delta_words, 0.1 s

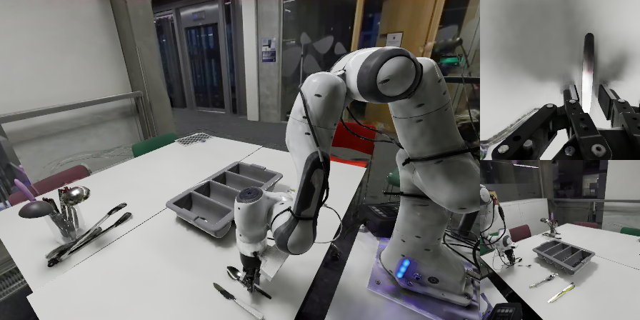R 7 673 508, 0 100 0, -60 0 -80, 29. Camera 689, -2 42 91, 100 6 0

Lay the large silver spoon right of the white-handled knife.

R right 2 up 2 open 1
